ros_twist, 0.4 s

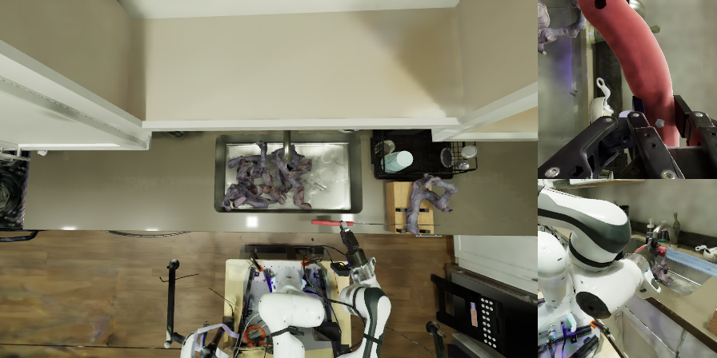R 341 -195 165, 92 39 -3, 4 -2 100, 31. Camera 420 54 1150, 9 6 -99, 5 -100 -6

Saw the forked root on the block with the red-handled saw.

twist: {linear: {x: 0.000, y: 0.000, z: 0.000}, angular: {x: 0.00, y: 0.00, z: 0.00}}
gripper: {position: 0.000}
